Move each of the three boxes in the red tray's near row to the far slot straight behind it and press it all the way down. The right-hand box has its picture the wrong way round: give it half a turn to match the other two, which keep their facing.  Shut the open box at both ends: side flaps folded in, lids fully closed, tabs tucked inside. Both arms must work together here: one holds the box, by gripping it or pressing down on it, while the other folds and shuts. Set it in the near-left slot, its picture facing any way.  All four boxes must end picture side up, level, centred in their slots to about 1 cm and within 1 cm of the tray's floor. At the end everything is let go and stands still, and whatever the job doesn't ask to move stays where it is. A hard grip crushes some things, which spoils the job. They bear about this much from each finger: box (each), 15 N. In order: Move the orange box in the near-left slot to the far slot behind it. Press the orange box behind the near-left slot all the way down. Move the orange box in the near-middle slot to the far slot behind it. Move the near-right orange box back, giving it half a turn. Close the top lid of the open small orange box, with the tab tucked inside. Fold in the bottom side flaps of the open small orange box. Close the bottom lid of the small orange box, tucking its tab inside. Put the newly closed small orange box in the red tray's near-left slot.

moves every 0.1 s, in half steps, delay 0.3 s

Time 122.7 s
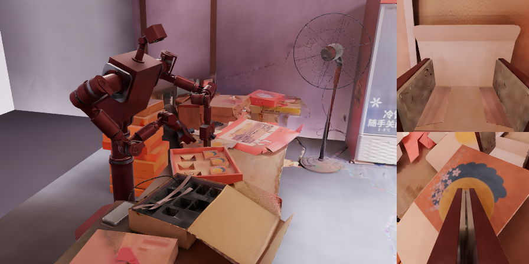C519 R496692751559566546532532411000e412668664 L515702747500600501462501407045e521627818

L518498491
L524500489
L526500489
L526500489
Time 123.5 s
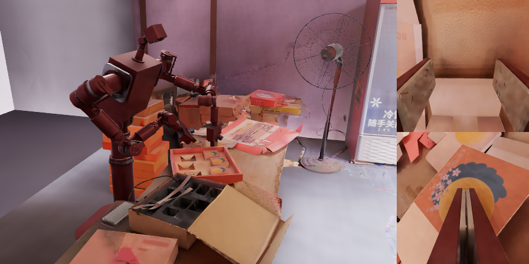C519 R496692751559566546532532411000e412668664 L525702744500600501462501407045e522626814

L500522500
L494514502
L489510504
L481506507
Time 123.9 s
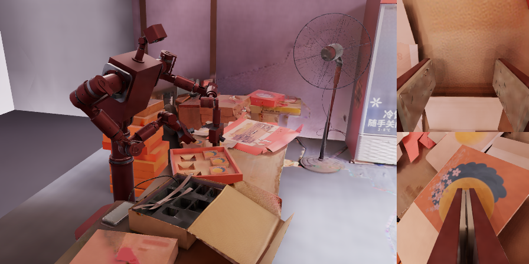C519 R496692751559566546532532411000e412668664 L527704742500600500463500407045e522626813

L477502508
L480500509
L488500507
L489498506e494512506
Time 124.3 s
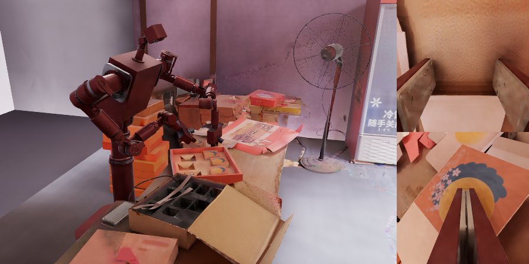C519 R496692751559566546532532411000e412668664 L524706743500600500462500407045e521628814

L485498505e494514506
L489500504
L496494501
L496488501
